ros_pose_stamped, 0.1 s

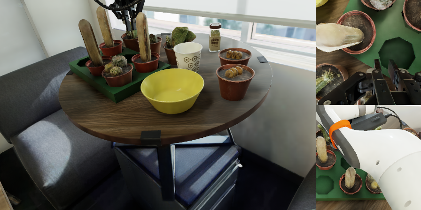R 694 66 156, -17 -25 -95, -42 89 -16, 19. Camera 229 -578 379, 52 62 -59, 71 -70 -11
pose: {position: {x: 0.6941, y: 0.0658, z: 0.1557}, orientation: {x: 0.206, y: -0.966, z: 0.107, w: 0.112}}
gripper: {position: 0.0189}

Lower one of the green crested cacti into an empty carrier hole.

pose: {position: {x: 0.7319, y: 0.0455, z: 0.1631}, orientation: {x: 0.297, y: -0.939, z: 0.157, w: 0.074}}
gripper: {position: 0.0190}
